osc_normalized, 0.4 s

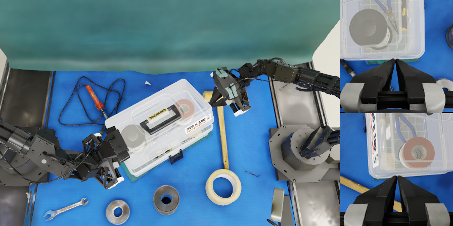R 123 -157 166, -18 58 -79, 88 45 13, 0. L -44 131 156, 34 -44 -83, -87 -48 -10, 0. Camera -282 2 1018, 40 -2 -91, -2 -100 2

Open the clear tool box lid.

[0.249, 0.152, 0.249, 0.129, -0.194, -0.063, 1.00, 0.223, 0.154, 0.259, 0.058, -0.100, 0.001, 1.00]
